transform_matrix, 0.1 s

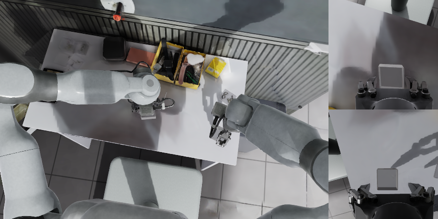R 384 -248 52, 1 0 -100, 97 -24 1, 89. L 428 49 32, 1 0 -100, -30 96 0, 66. Camera 143 -63 1113, 27 4 -96, 16 -99 0
right matrix: 0.240 0.971 0.007 0.384 0.971 -0.240 -0.001 -0.248 0.001 0.007 -1.000 0.052; gripper: 0.089
left matrix: -0.955 -0.296 0.006 0.428 -0.296 0.955 0.001 0.049 -0.006 -0.001 -1.000 0.032; gripper: 0.066

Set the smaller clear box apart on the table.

right matrix: 0.241 0.971 0.007 0.384 0.971 -0.241 -0.001 -0.248 0.001 0.007 -1.000 0.052
left matrix: -0.955 -0.296 0.006 0.428 -0.296 0.955 0.000 0.049 -0.006 -0.002 -1.000 0.043; gripper: 0.089
